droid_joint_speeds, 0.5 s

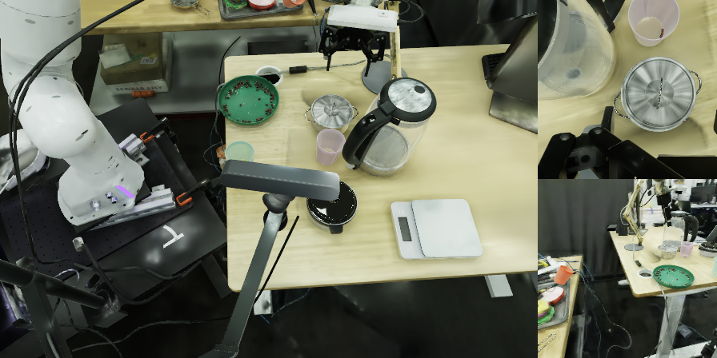R joints 1 26 -13 -93 -10 110 -48, 616 -166 195, -19 -25 -95, -68 73 -6, 89. Camera 108 -578 836, 26 38 -89, 83 -55 1

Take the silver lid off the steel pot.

[0.00, 0.17, 0.01, 0.21, 0.03, -0.23, 0.04, 0.00]
